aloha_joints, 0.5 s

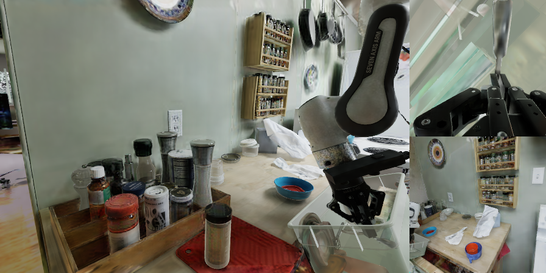R joints 24 5 24 -167 34 146 65, 108 202 -4, -48 -1 -88, 68 63 -38, 7. Camera 54 784 307, 73 -65 -19, -66 -75 1
[0.419, 0.079, 0.415, -2.912, 0.599, 2.549, 1.134, 0.08]

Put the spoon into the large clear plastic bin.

[0.425, 0.069, 0.406, -2.915, 0.594, 2.547, 1.147, 0.00]
